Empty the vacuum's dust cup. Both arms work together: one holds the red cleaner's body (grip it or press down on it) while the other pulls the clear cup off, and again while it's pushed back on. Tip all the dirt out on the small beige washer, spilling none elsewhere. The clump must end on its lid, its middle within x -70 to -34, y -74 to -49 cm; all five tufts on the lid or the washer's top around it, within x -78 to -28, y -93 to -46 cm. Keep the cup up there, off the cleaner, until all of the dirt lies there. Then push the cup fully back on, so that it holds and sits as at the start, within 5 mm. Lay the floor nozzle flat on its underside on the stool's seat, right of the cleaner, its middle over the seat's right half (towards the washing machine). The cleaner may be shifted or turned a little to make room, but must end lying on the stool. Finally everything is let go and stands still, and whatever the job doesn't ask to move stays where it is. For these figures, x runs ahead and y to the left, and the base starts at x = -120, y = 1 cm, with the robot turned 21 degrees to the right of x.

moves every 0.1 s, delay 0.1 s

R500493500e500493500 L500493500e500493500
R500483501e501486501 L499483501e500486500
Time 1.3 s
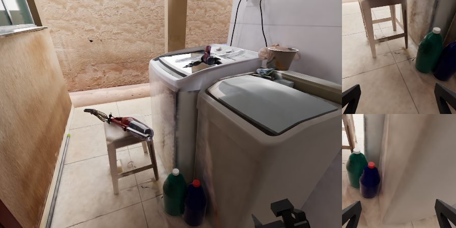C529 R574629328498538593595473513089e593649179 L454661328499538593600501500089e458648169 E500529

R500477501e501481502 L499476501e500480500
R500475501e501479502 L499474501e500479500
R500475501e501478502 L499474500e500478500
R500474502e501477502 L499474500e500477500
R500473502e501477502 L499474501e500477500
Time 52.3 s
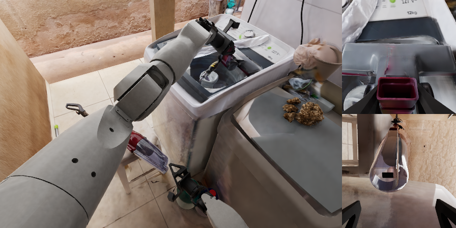C551 R501700330434520573484402513090e589646205 L573606438577557528534500406041e482580326 E520550

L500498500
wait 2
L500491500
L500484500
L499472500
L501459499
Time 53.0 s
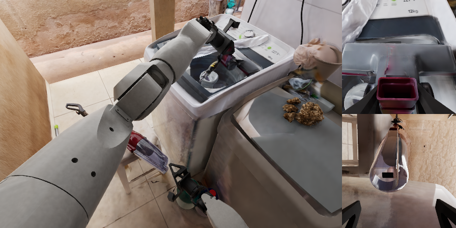C551 R501700330434520573484402513090e589646205 L573606438576559528535500406041e481579326 E520550

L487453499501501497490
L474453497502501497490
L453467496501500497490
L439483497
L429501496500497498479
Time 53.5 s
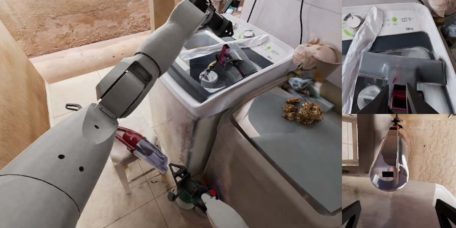C551 R501700330434520573484402513090e589646205 L564584436578555529533502406011e469580328 E520550

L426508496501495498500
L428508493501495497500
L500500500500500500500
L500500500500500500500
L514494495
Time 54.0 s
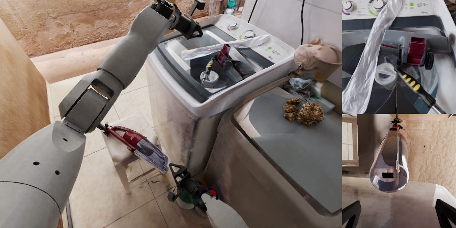C551 R501700330434520573484402513090e589646205 L535588437576554536541503409000e445590325 E520550

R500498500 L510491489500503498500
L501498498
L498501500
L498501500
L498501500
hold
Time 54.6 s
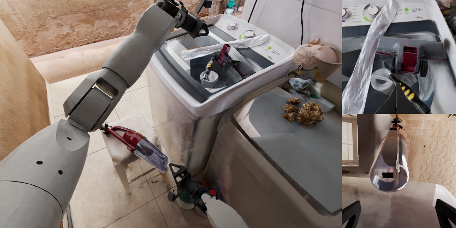C551 R501700330435520573484402513090e589646205 L541585434578553534538504408000e448590326 E520550

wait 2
L500498500
hold
L505501500499502500540
L510504500499503500540
L518509500499504500540
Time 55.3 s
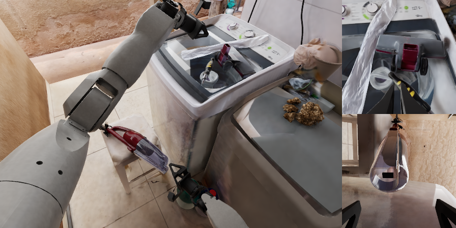C551 R501700330435520573484402513090e589646205 L540587435578553533538502407018e449590326 E520550

L526508498499506501540
L532509497499507501529
L531508499499507501515
L529508500499506500500
L528509501499506501500
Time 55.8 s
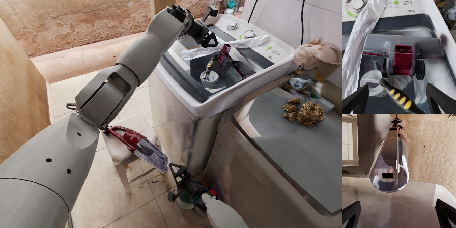C551 R501700330435520573484402513090e589646205 L550594435580555524529500404069e458586327 E520550

L527509500499505500500
L526508501499504500500
L525507501
L523508502
R500498501 L524508502
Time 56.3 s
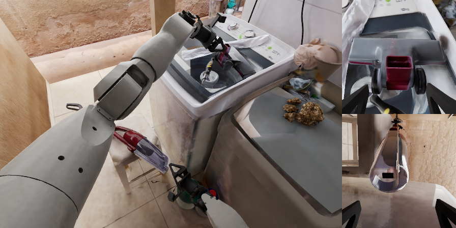C551 R501700330435520573484402513090e589646205 L560601436581556518523498403069e470581328 E520550

L523509503
L519505502
R499498500 L516500500
L510498500501500500460
L505497501501500501460
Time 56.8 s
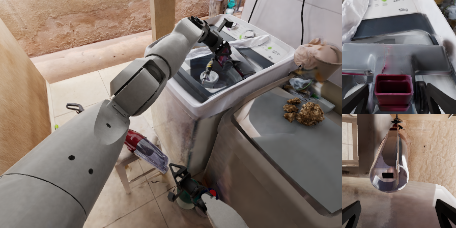C551 R501700330435520573484402513090e589646205 L569606437581556518523498403063e481576328 E520550

R500498500 L502498500501500501460
L501498500501500500460
L501498500501500500460
L500497501500500500460
L500497501
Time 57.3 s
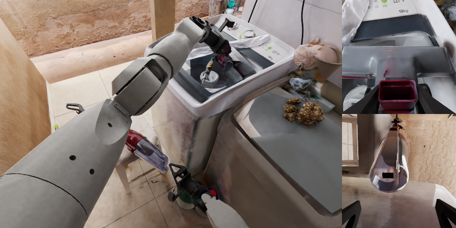C551 R501700330435520573484402513090e589646205 L569606437581556518523498403040e482575328 E520550

L502496500
L500498500
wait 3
L501498500
L501498500
hold
L500498500
L500498500
hold
L500491500
L500483500
L499471500
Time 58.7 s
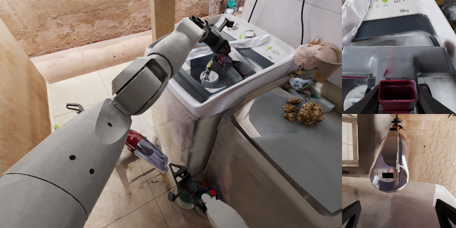C551 R501700330435520573484402513090e589646205 L569605437581556518523498403040e481575328 E520550

L499459500
L484453499
L470454498
L450469497502500498490
L459488501
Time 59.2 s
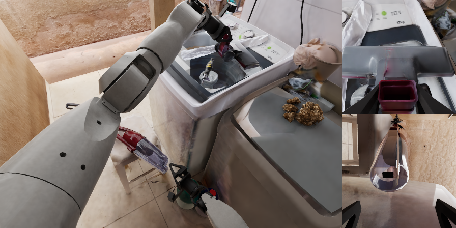C551 R501700330435520573484402513090e589646205 L564589435581557518522499403040e472576329 E520550

L453497499500498499490
L444497496500496497490
L438491489502496494490
L428495493502494494490
L422498497503493496490
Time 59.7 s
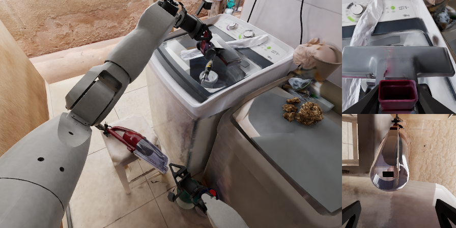C551 R501700330435520573484402513090e589646205 L539587433582552523528499404040e448587327 E520550

L425500496502493496490
L430497493502494495490e451521477
L431496492502494495490e454518475
L434499491502495495490
L436501490502495495490
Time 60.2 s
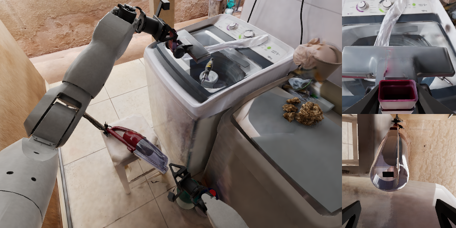C551 R501700330435520573484402513090e589646205 L503585432582545536540501408040e422597316 E520550

L433499492503494495490
L430499493503493496490
L431502492503493496490
L438512492501492497490
L462512493500495498490
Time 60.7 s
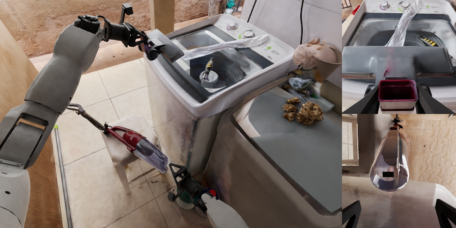C551 R501700330435520573484402513090e589646205 L470586429580537547551501414040e404602304 E520550

L465516493500495499490
L478506494501497498490
L473514495501494498490
L480516496500495499490
L473522495499493499490
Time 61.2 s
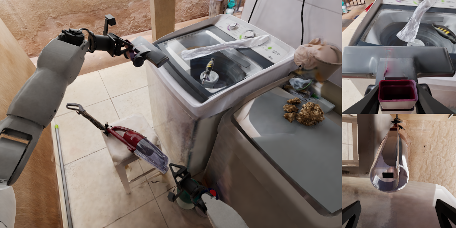C551 R501700330435520573484402513090e589646205 L454595427575537556560500420040e395606294 E520550

L482518495499496499490
L479528496499492499490
L479543495498490500490
L481555495497487501490
L492568492494488502490
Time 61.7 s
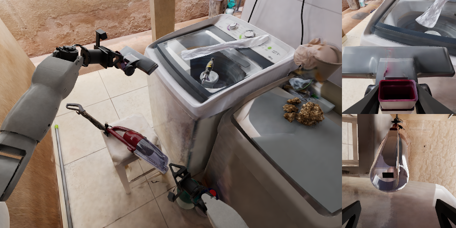C551 R501700330435520573484402513090e589646205 L441610426564539566572499431040e393612285 E520550

L501568492493489502490
L504564493494490501490e523528483
L501559497495489501490e525526486
L499560497495488501490
L501562496495488501490
